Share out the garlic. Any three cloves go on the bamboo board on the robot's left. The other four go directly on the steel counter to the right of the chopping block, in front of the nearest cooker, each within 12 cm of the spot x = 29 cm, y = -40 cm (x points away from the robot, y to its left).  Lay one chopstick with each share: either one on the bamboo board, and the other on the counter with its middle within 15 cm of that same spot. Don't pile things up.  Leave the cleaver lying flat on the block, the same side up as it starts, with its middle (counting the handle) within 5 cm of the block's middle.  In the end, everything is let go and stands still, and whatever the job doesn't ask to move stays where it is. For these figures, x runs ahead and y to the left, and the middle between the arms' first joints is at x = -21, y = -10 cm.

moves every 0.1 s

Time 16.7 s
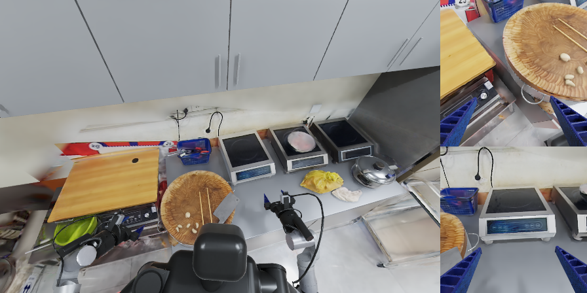C549 R578734370479526594598499522104e594746248 L394739329533560572591499458104e389693217

R486505500497500499460 L499505509497496500460
R472511500494500499460 L498511518495492500460
R450515499488499498460 L500515521492490501460
R438520499482500497460 L499516520490488501460
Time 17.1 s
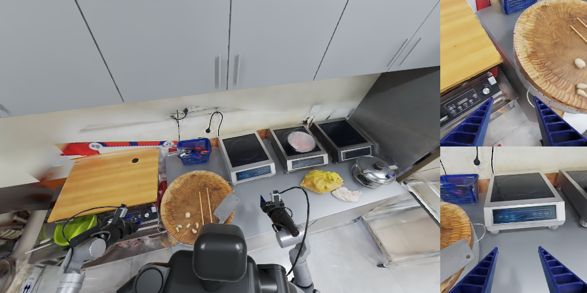C549 R566741369482541590598501519050e593747259 L392743336523567571596496472050e385685224

R430519499479499495466 L499514519490488502466
R430520499476498495482 L499513518491487502482
R431519500475498495495 L499512518491487502495
R432520501474499494500e478450593 L500512517490488501500
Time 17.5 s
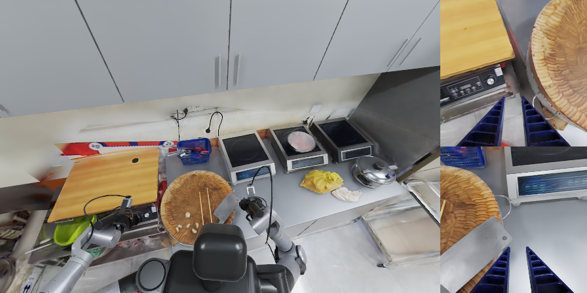C549 R537750367485571569598502520024e585740294 L391749344508576564600495493025e380671239

R433521500473500494500e482431582 L499512518490487501500
R441523501474501492500 L497511519490487502500
R440524501476501493500 L498511520491487502500
R438525499477500495500e434471535 L497511521491486502500
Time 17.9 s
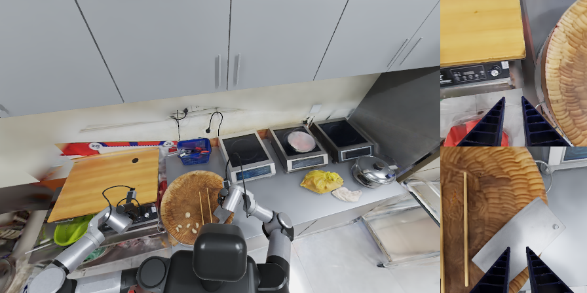C549 R510760366492592538598501519024e568720319 L390754352495585552599497515025e376669258

R441525500483501496500 L497514524491487501500
R443525501488502497500 L496515529491487501500
R456523500494501498500 L495513526495492501500
R470518501e475488503 L497510523
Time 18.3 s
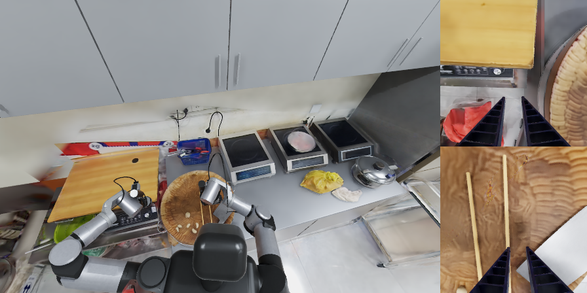C549 R489770365495597524598501518024e546715324 L389760362488590542596500529025e376672276

R486510501e491489503 L497507512
R497502501 L499503503
hold
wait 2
R499502501
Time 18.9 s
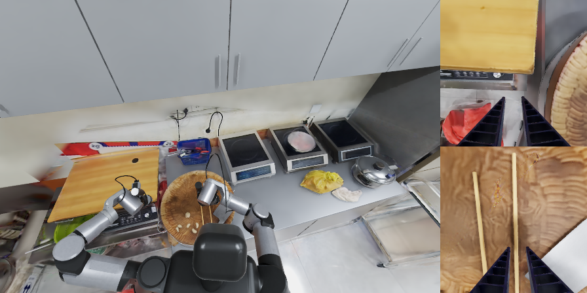C549 R486772366496597524598500518024e545713325 L388761364487590542596500529025e376673279

R499505502
R498507502
R498505501e502487504
R499506500e504485504
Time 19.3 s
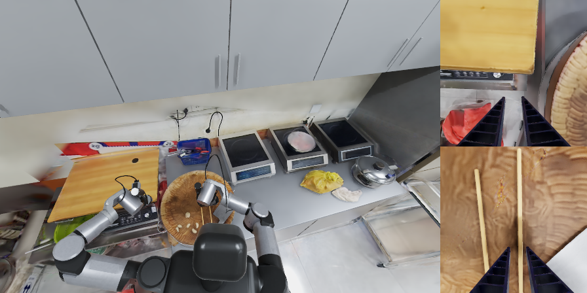C549 R485774365495597523598501518024e544712325 L388761364487590542596500529025e376673279

R503505505
R501506502
R500504501
R500505500e501493502
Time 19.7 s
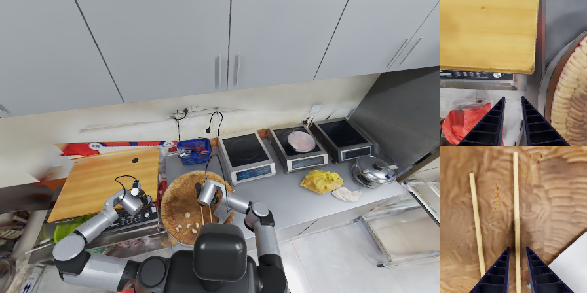C549 R485776366495597524598500518024e545710326 L388761364487590542596500529025e376673279

R500506499e502491502
R502504502
R502504501
R500500500
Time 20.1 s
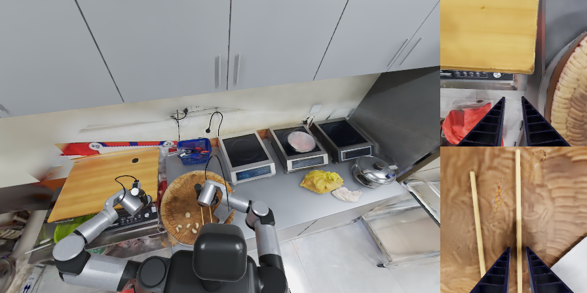C549 R485776367495597524598500518024e545708326 L388761364487590542596500529025e376673279

hold
hold
hold
R500500499500500500476
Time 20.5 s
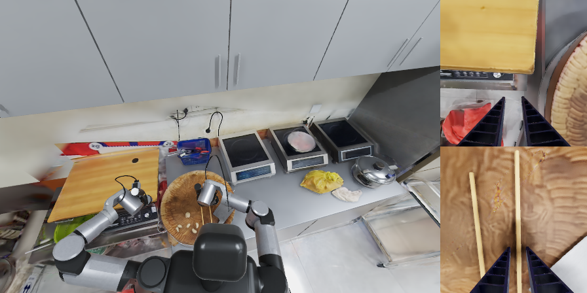C549 R485776367496597524598500518017e545708326 L388761364487590542596500529025e376673279

R500500499500500500476
R500500500500500500489
R500500500500500500495
R500493500500500500495
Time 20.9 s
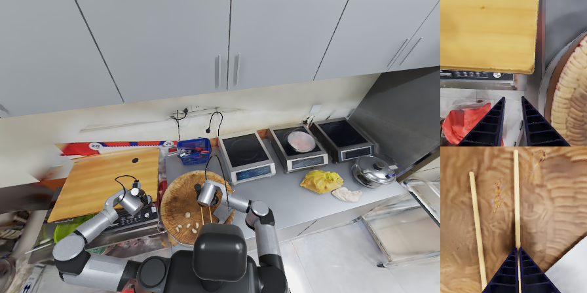C549 R485776367496597524598500518005e545708326 L388761364487590542596500529025e376673279

R500486500500500500495e502485503
R499475501e503478504
R501468503
R500479502
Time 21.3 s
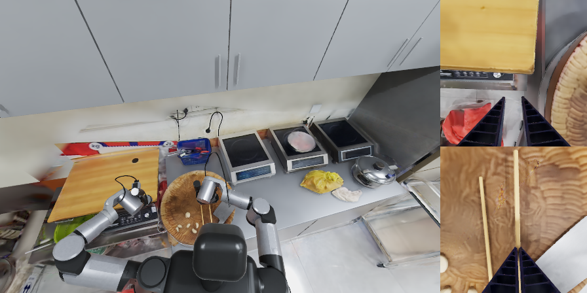C549 R485768366496597524598500518005e545701327 L388761364487590542596500529025e376673279

R499492502
hold
hold
R514499502 L505500499
R528499503 L509501498
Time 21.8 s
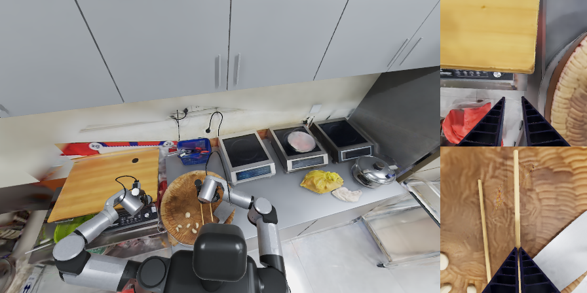C549 R487766367496597525598500518005e547700328 L388761364487590542595500530025e376673279

R547500504 L518501498
R557500503 L522500498
R564500505499501500495 L529500497
R563500504 L532500496501502500500
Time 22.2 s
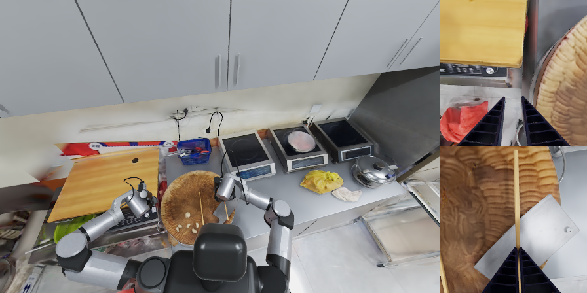C549 R513765370496597524599499517005e569700325 L398762362487590542595500530025e377673282

R563500505 L535500496502503500500
R563500504499501501495 L535500496502503500500
R564500504 L536500495501503500500
R564500505499502500495 L536500495501503500500
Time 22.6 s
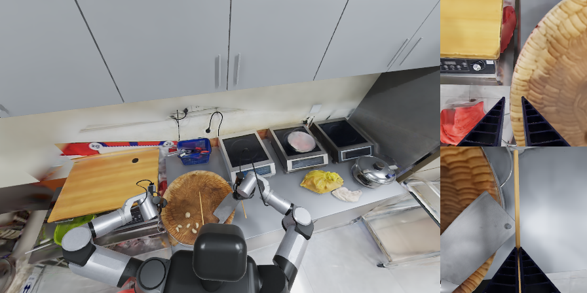C549 R540765372496597522599500517005e588699316 L412762361487589544596500528025e379674288

R564500505 L536500496502503501500
R565500506 L535500495502503501500
R566502506499502500495 L536500495502503500500
R565504506 L535500495502503500500
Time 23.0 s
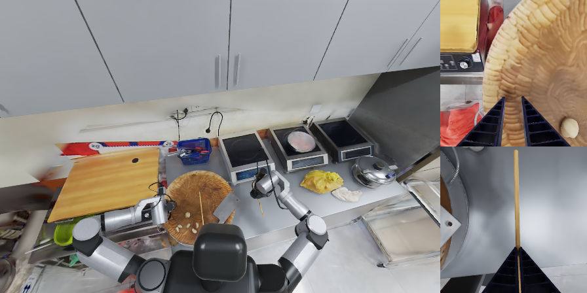C549 R563765374497598521599500516005e598697309 L424763359487588547597500526025e382675295

R563515506500503500495 L535500495501503500500
R561525505500503500496 L535500495501503500500
R550541502 L535500496502503500500
R542551502499503500495 L535501495502502500500
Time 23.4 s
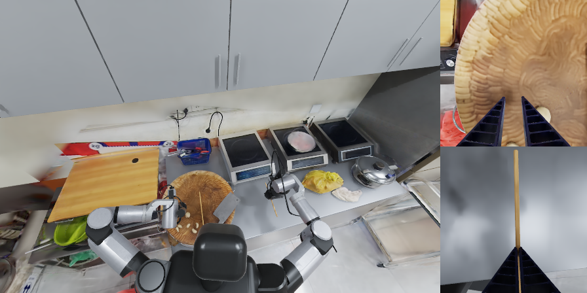C549 R588777378497598522599500514005e602701303 L439764357488587549597500523025e389677307

R527560500e493533501 L535502495502502500500
R517562500e488536503 L535502496502503500500
R506554499 L534503496
R505545499 L534503496501502500500
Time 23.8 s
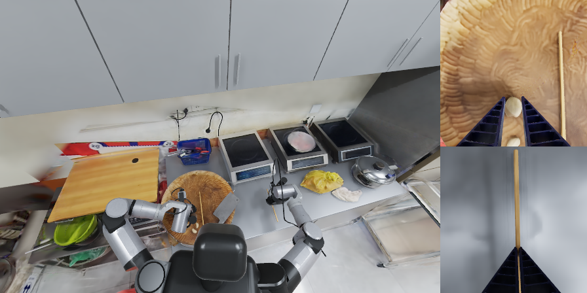C549 R594798378497598521599500513005e599712304 L452765355489586550598500521025e399680317

R503531500 L534504496
R503523498 L533505496501502500500
R503511500500500500514 L530507497
R502504499500500500513 L528508497
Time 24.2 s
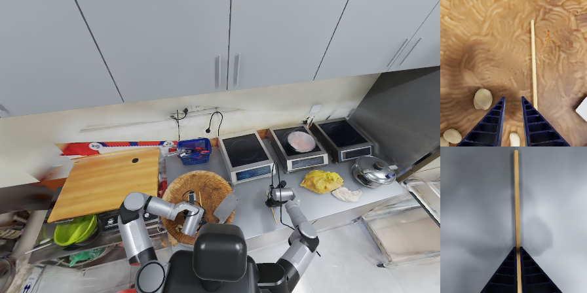C549 R595808378497598520599500513012e596716305 L467768354490585551598500519025e412684326

R501493500500500500510 L522508497
R500485500 L518509498
R500468501 L513508499
R500456502 L510507498
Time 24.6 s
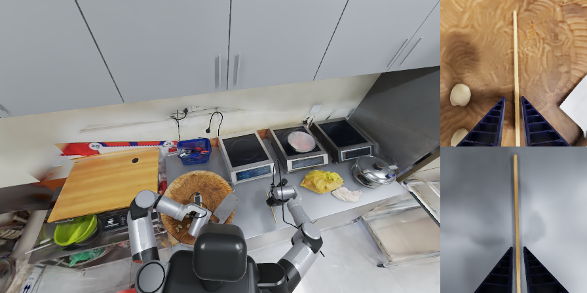C549 R595799377497598520599500513017e598713304 L474771353490585552598500519025e420687330

R500470504 L504504499
R499491502 L501502500
hold
hold
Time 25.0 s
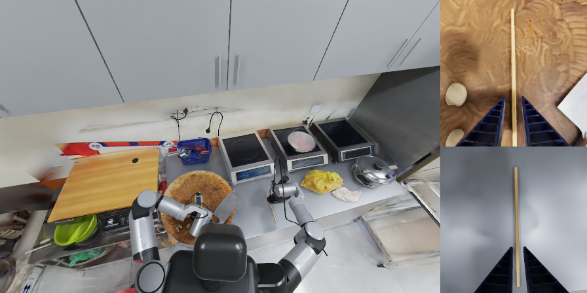C549 R595794378497598521599500513017e600710304 L474772353490585552598500519025e422688330

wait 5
L500501500
L500502501
L500503501
L500503502
L500502501
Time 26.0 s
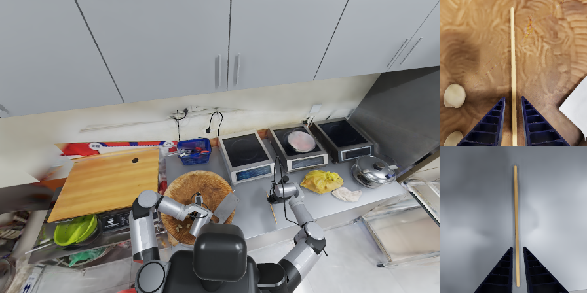C549 R595794378497598520599500513017e600710304 L474773353490585552598500519025e422688330

L500502501
L500503501
L500503502
L500503502
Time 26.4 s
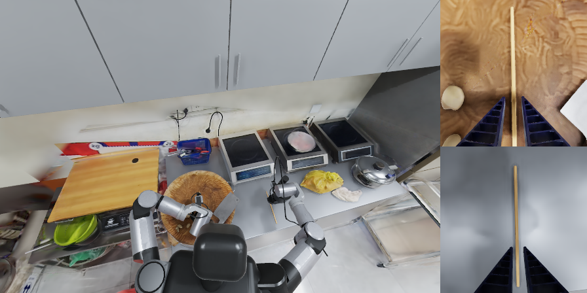C549 R595794378497598520599500513017e600710304 L474774354490585552598500519025e422689330

L500503502
L500503501
L500502501
L500502500
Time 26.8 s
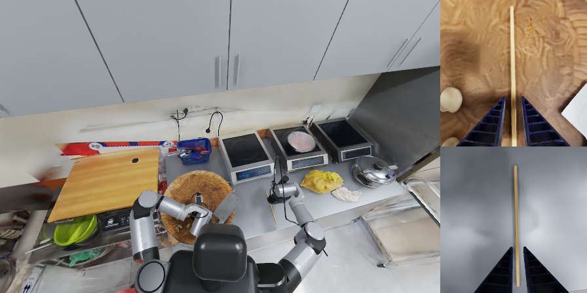C549 R595794378497598520599500513017e600710304 L474775355490585552598500519025e422689330

L500503500
L500503500
L500503500
L500503500
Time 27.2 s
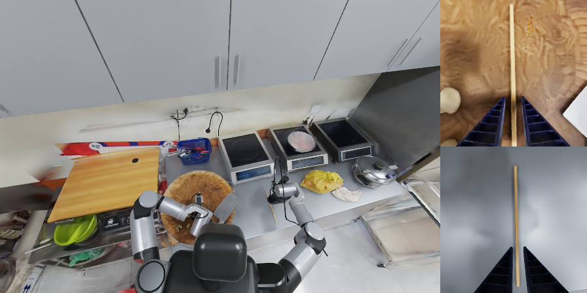C549 R595794378497598520599500513017e600710304 L474776355490585552598500518025e422690331

L500503500
L500500500
L500500500
hold
hold
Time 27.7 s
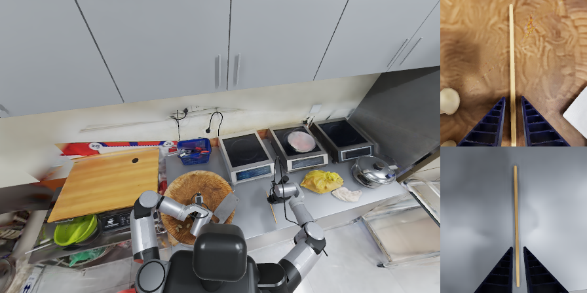C549 R595794378497598520599500513017e600710304 L474776355490585552598500518025e422690331

L500500500500500500476
L500500500500500500476
L500500500500500500489
hold
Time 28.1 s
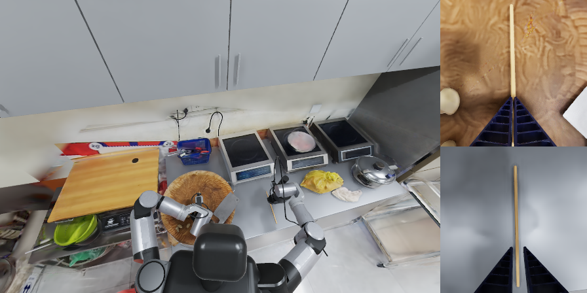C549 R595794378497598520599500513017e600710304 L474776355490585552598500518005e422690331

L500493500
L500486500
L501474501
L501467501
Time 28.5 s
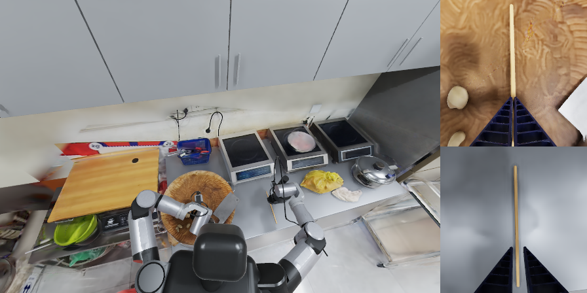C549 R595794378497598520599500513017e600710304 L474770354490585551598501519005e421686330

L502478502
L502492502
hold
hold
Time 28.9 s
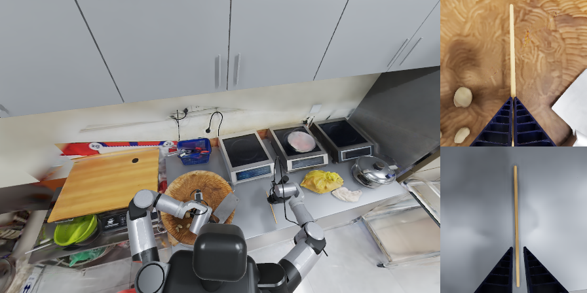C549 R595794378497598520599500513017e600709304 L474766355490585552598500519005e419684329

R498485500501499500529 L489499506
R496470500501497500529 L478498512
R485452500503494501516 L462499521
R474442498504492502500 L453500526
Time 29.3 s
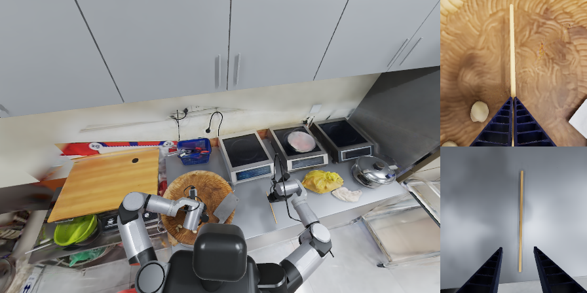C549 R591780376495597522598501518045e604704301 L464765361491585552598500517005e409682324

R458447494505490502500 L446500529
R445458491505489502500 L445499530
R435474487505487503500 L444499530499498500496
R433484488506487503500e498507502 L444499530
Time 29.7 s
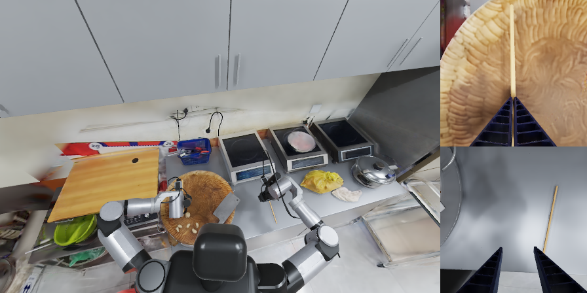C549 R569766372488595527595503532045e606699299 L441765373491586551599500517005e393680313

R431493486506486503500e494514507 L445499531
R428498485505486503500 L444500530
R430499485505486503500 L443500530499498500496
R429498486506485503500 L443499530
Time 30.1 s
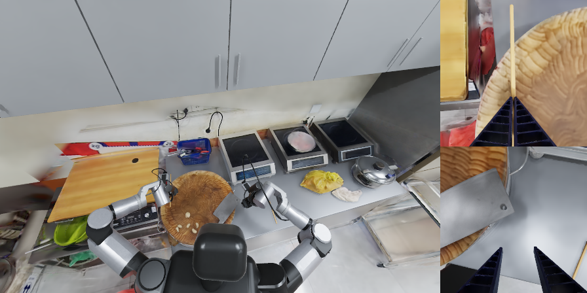C549 R541765365478593531587504550045e601704304 L419765385491586550599500517005e387679305

R430498486507486503500 L443498532
R429499485506486503500 L442500531
R429499485505486503500e467520523 L441504531
R430498486505487503500e462521524 L442507530499498500496
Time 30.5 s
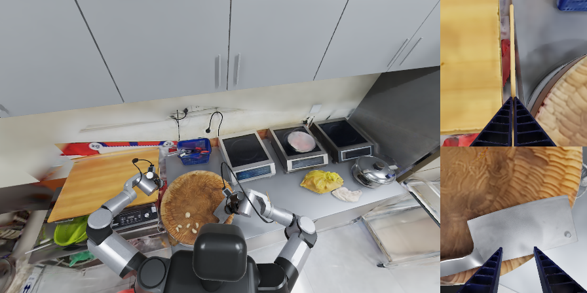C549 R512765358468589533575503566045e590711312 L397766397491587549599500517005e386682305

R430498485505488503500 L448517527
R431498485505489502500 L451523526
R431499484504490502500 L466530517
R431499486504491502500 L478531510
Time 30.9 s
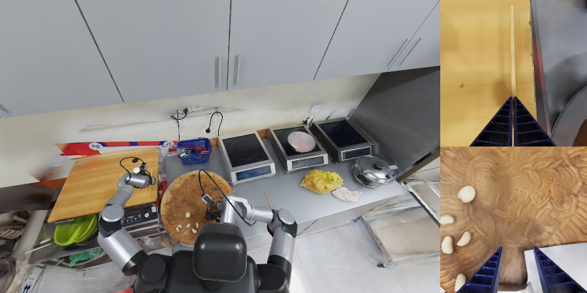C549 R483764351460585533565501576045e571716320 L381776406491587549598500518005e390690312

R434499487503495501500 L491526504
R437499487501497500500e439505510 L494518502
R450499490e451502505 L497508501501499500514
R463499493 L499503500500500500514
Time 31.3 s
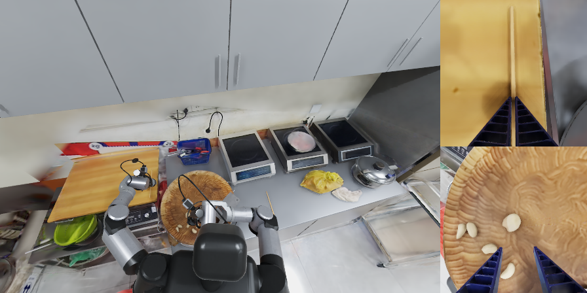C549 R460764345458585532561501579045e551717324 L379782406490587549598500519012e392695314

R482499499 L500500499500500500511
R495500500
R500500502
hold
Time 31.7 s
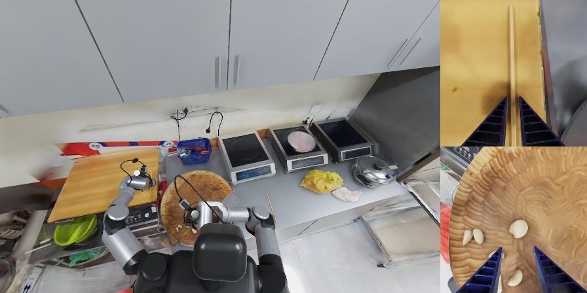C549 R458764345458585532561501579045e547717324 L379782406491587549598500519018e392695313

hold
hold
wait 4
R496509504500498500500 L500489500
R491517508500495500500 L500478500
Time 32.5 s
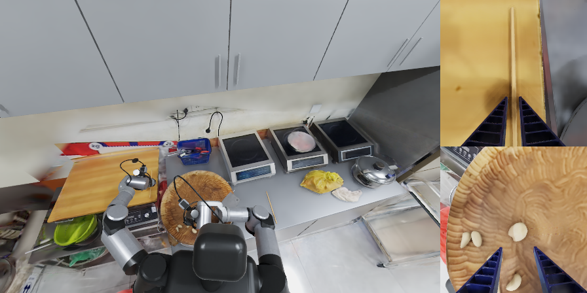C549 R456766346457585532559500580045e546717324 L379779406490587549598500519018e391693313

R490523509500496500500 L500465499
R489524510500497500500 L502458497
R492520506 L503464495
R495514504e497496501 L504475492
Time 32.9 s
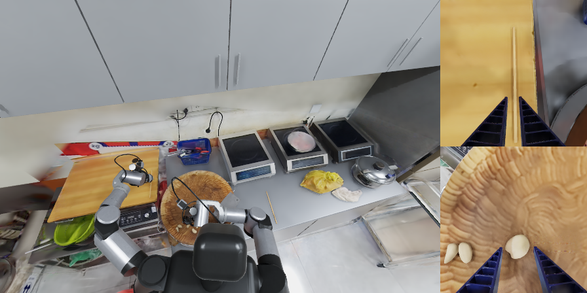C549 R452774350456585530556500583045e544719323 L379765404490586549598500520018e389685309

R497507502500500500460e500492503 L503489493
R501503502500500500460 L502497498
R501501501500500500469
R501501500500500500472
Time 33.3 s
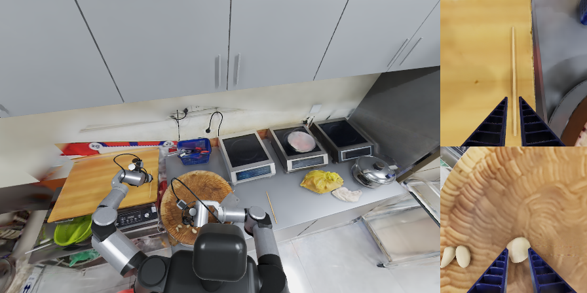C549 R452776350456585530556500583028e544717323 L379763403490586550598500519018e388684307

R500493500500500500472
R500485500500500500472e501484505
R500473500e501478507
R500467501
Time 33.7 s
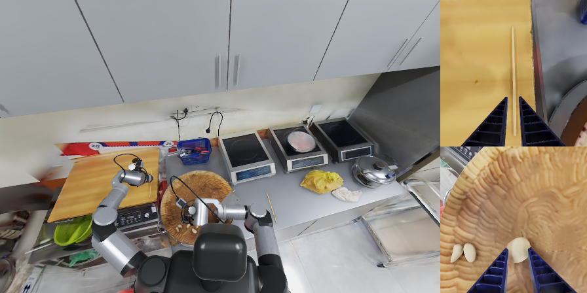C549 R452769350457585530556500583028e544713325 L379763403490586549598500519018e388684308

R499479501
R500493501
hold
hold
hold
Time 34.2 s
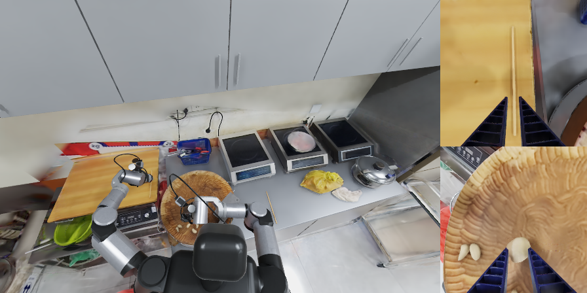C549 R452765350456584531556499583028e545710326 L379763403490586549598500519018e387683307

R515500503 L504500495499501500513
R529500506499501500490 L509500491499502500513
R547500513 L516500485499504500508
R558500514500502500490 L521501480498505501500
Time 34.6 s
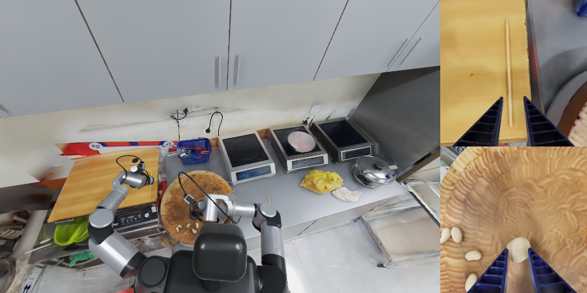C549 R467765354457585531558500582028e557710325 L384763399491587548599501516031e386681304

R565499517500504500490 L527501476497507501500
R563499515499503500490 L531501473496509501500
R564499517500503500490 L531501471495510501500
R564499517500503501490e548504476 L531501471495510500500
